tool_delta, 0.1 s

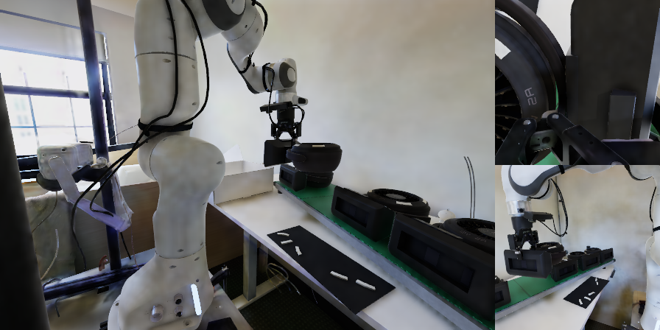R 164 89 867, 2 100 -3, -69 4 73, 78. Camera 381, 0 20 98, 100 -1 0

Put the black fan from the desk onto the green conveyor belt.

R483464487498495444487
